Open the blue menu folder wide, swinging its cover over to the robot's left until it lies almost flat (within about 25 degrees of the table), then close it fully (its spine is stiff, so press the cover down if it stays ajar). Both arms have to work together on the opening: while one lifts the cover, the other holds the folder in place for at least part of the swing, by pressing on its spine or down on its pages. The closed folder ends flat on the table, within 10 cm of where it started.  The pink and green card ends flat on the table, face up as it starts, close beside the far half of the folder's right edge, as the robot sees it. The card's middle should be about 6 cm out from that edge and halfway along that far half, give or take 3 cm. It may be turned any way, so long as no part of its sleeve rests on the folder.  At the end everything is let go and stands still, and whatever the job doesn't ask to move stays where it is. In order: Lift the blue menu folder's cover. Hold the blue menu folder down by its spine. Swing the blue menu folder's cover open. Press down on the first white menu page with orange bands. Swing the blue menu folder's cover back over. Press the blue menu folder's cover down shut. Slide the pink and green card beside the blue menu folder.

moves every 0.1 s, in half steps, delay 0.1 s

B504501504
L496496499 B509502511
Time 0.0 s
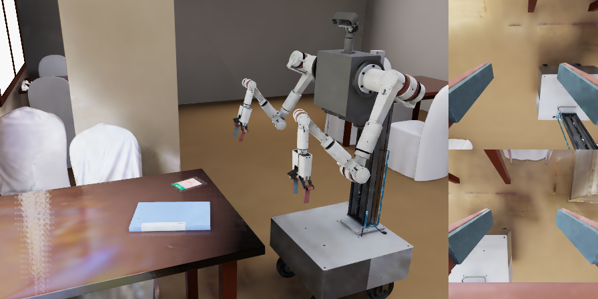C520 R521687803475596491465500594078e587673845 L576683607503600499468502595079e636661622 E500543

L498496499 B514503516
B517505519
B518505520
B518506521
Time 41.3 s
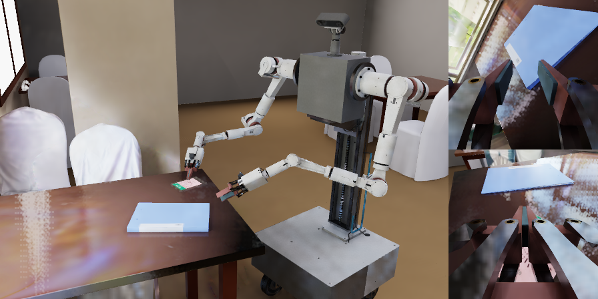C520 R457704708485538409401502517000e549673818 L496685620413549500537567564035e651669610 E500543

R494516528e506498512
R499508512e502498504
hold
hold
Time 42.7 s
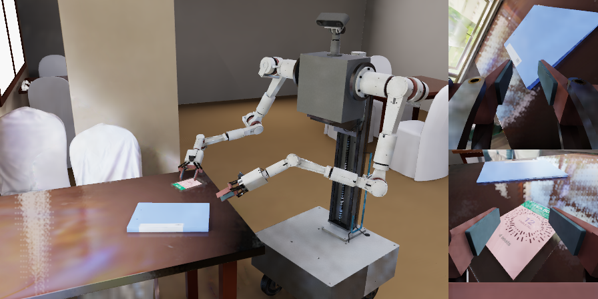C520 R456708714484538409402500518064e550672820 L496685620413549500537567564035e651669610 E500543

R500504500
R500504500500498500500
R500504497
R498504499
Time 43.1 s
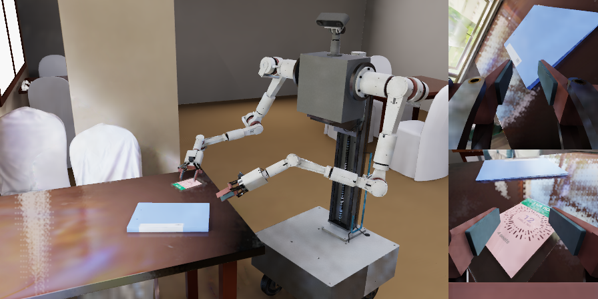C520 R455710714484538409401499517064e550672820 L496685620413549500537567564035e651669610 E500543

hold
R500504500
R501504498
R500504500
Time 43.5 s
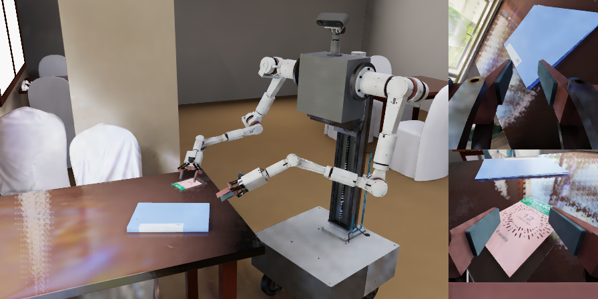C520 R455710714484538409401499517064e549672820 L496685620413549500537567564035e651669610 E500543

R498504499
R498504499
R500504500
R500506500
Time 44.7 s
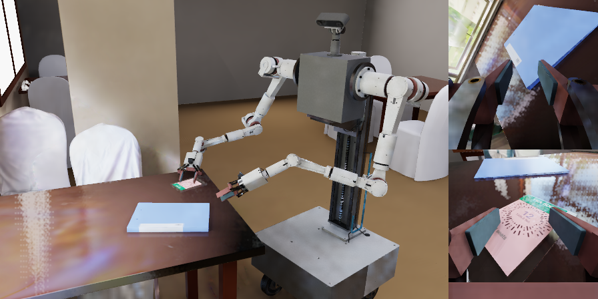C520 R455712714484537409401500517064e549672819 L496685620413549500537567564035e651669610 E500543

hold
R500504500
R500504500
R500504500
R500504500
hold
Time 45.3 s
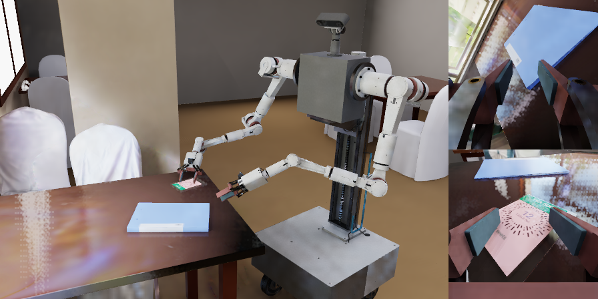C520 R455712714484537408401500517064e549672819 L496685620413549500537567564035e651669610 E500543

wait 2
R498500499500502500500
R495498496500504500500
R495500494500506500500
R492500491500508500500
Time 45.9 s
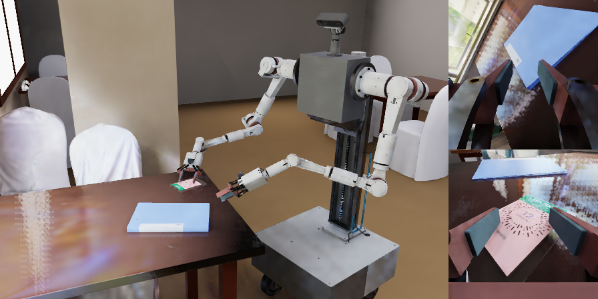C520 R454712713482537409402500519064e550673818 L496685620413549500537567564035e651669610 E500543

R489500487500510500500
R488500486500512500500
R488500486500512500500
R489502487500512500500
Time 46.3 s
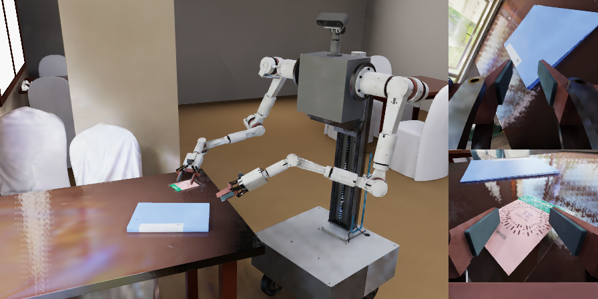C520 R451712710475537411404500527064e552674816 L496685620413549500537567564035e651669610 E500543

R489500487500512500500
R489500485500510500500
R489502485500510500500
R488500486500512500500
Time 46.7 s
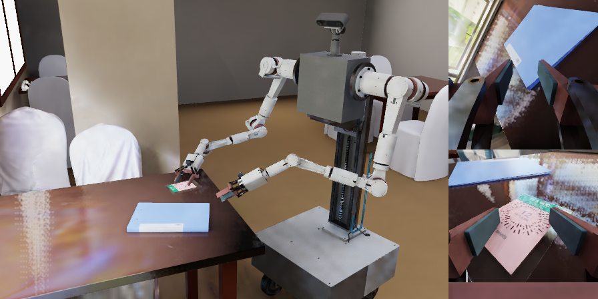C520 R448712708467537413407500536064e555675813 L496685620413549500537567564035e651669610 E500543

R488500486500512500500
R489500485500512500500
R488500486500512500500
R491500486500510500500
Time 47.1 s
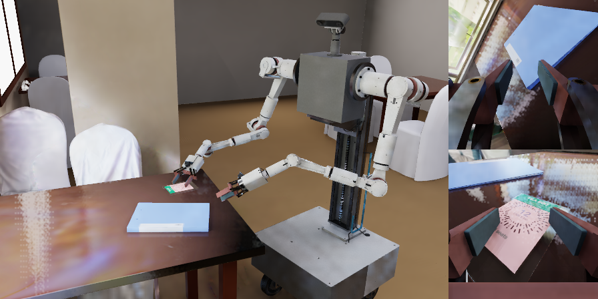C520 R445712705458537417411500545064e558676810 L496685620413549500537567564035e651669610 E500543

R491500486500510500500
R488500486500512500500
R488500486498512499500
R489500485500512500500
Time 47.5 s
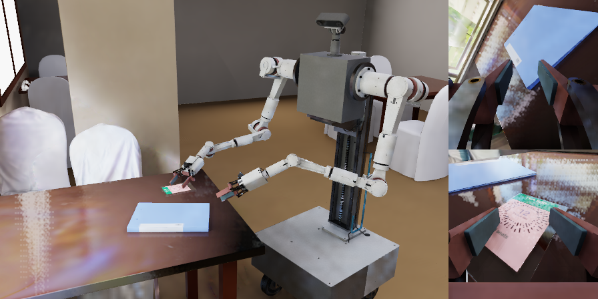C520 R442712702451537421415500553064e560677806 L496685620413549500537567564035e651669610 E500543

R489500485500512500500
R489502485500510500500
R488500486500512500500
R488498486500512500500
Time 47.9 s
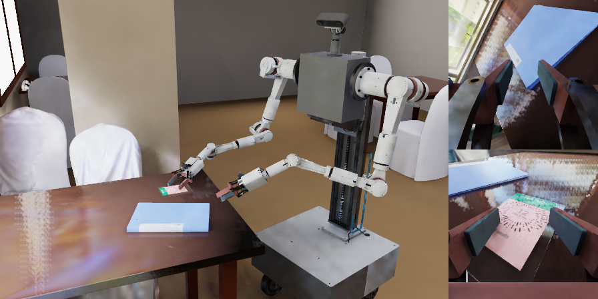C520 R439712700443537426421500561064e562678801 L496685620413549500537567564035e651669610 E500543

R489500485500510500500
R487500483497512500500
R488500486498512499500
R489500485500512500500
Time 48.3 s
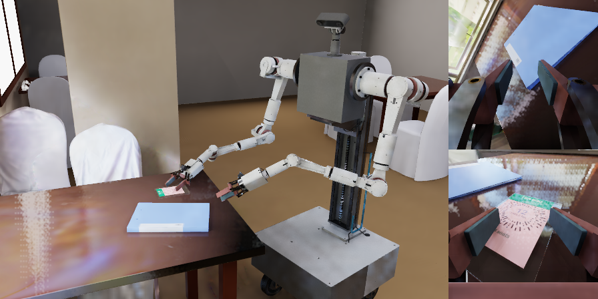C520 R436712697437537432427500568064e564678794 L496685620413549500537567564035e651669610 E500543

R489500485500512500500
R489500485498512499500
R489498485500512500500
R489500485500512500500
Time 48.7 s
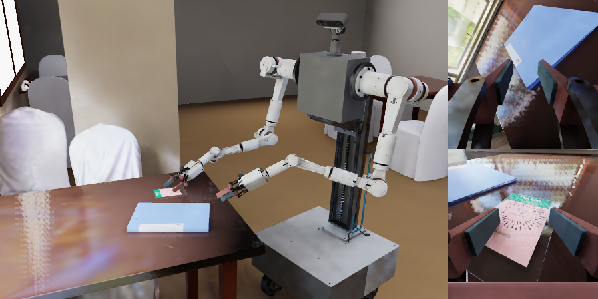C520 R433712694431537438433499575065e567678785 L496685620413549500537567564035e651669610 E500543

R489500485498512499500
R489500485498512499500
R489498482498512499500
R490500483498510499500
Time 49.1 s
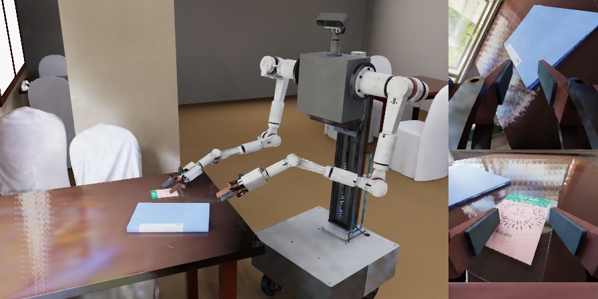C520 R430712691425537445441499581065e570677775 L496685620413549500537567564035e651669610 E500543

R495500489498506499500
R494500491500506500500
R491500488500508500500
R493500490498508499500
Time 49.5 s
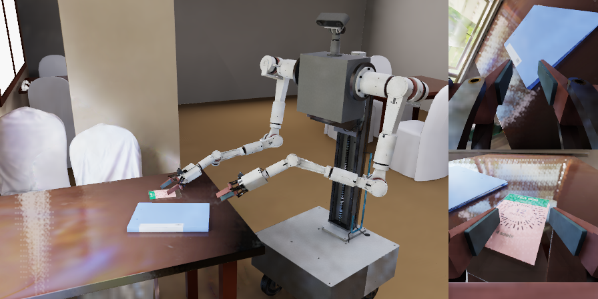C520 R428712689422537450446499584065e571675767 L496685620413549500537567564035e651669610 E500543

R494500491498508499500
R494500491500506500500e500494483
R495498489500506500500e497496488
R496500492
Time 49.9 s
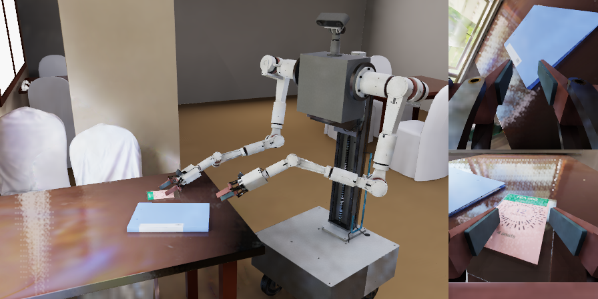C520 R427712687419537454451500587065e572673761 L496685620413549500537567564035e651669610 E500543

R496500492498504499500
R494500495498506499500
R498500493
R498500493500504500500
